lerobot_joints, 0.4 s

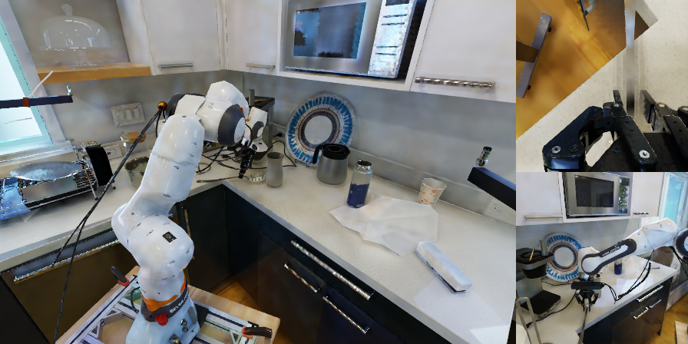R joints -18 30 23 -93 4 116 68, 647 65 42, -13 25 -96, 93 38 -2, 28. Camera -317 -402 626, 82 32 -47, 36 -93 0
{"j1.pos": -18.2, "j2.pos": 30.4, "j3.pos": 22.6, "j4.pos": -93.5, "j5.pos": 3.9, "j6.pos": 115.8, "j7.pos": 67.5, "grip.pos": 32}

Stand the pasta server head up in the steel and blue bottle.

{"j1.pos": -17.8, "j2.pos": 30.8, "j3.pos": 22.4, "j4.pos": -95.7, "j5.pos": 4.0, "j6.pos": 119.6, "j7.pos": 67.6, "grip.pos": 32}
